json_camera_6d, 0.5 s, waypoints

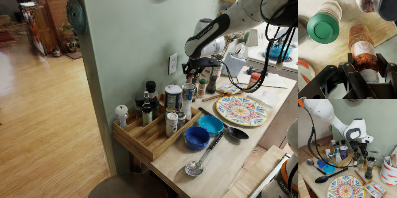R 253 -136 1080, -4 66 75, -99 5 -9, 43. Camera 634, -1 -82 -58
{"arm": {"position": [0.253, -0.136, 1.080], "rotation": [0.101, 0.746, -0.659, -0.994, 0.052, -0.095], "gripper": 0.043}}

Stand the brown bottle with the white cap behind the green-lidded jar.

{"arm": {"position": [0.256, -0.120, 1.092], "rotation": [0.097, 0.765, -0.637, -0.995, 0.061, -0.078], "gripper": 0.003}}
